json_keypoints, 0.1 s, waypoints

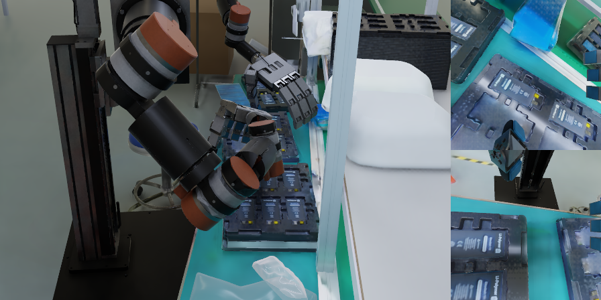R 246 -112 95, -35 -18 -92, -53 -76 36, 137, tips -101 -34 149, -160 -196 130, -132 -216 127, -103 -234 125. L 437 161 82, 14 26 -96, 87 -49 -1, 132, tips -104 40 146, -150 194 134, -121 212 132, -88 222 133. Base. Camera 122 -1582 872, 8 88 -47, 100 -9 0
{"right": {"points": [288.6, -89.9, 204.9, 288.1, -51.8, 66.6, 204.0, -172.2, 123.2], "thumb": [-100.9, -34.0, 149.5], "index": [-160.1, -195.5, 130.5], "middle": [-132.3, -215.6, 127.1], "ring": [-103.2, -233.8, 124.9]}, "left": {"points": [420.2, 130.3, 197.2, 502.8, 123.4, 81.8, 370.6, 198.7, 83.0], "thumb": [-103.6, 39.5, 146.2], "index": [-149.8, 193.8, 133.5], "middle": [-121.2, 212.4, 131.7], "ring": [-87.8, 222.5, 132.6]}, "base": [0.0, 0.0, 0.000]}

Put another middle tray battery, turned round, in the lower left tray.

{"right": {"points": [335.4, -47.3, 201.3, 334.3, -7.2, 63.1, 250.4, -129.9, 119.6], "thumb": [-101.7, -35.0, 149.3], "index": [-159.0, -194.2, 131.4], "middle": [-131.4, -214.4, 128.0], "ring": [-103.4, -234.0, 124.8]}, "left": {"points": [433.4, 155.2, 190.4, 512.7, 123.9, 73.5, 407.3, 246.2, 81.0], "thumb": [-103.8, 38.7, 146.4], "index": [-152.6, 198.1, 131.1], "middle": [-123.9, 216.7, 129.2], "ring": [-90.5, 227.3, 130.5]}, "base": [0.2, -0.1, 0.002]}
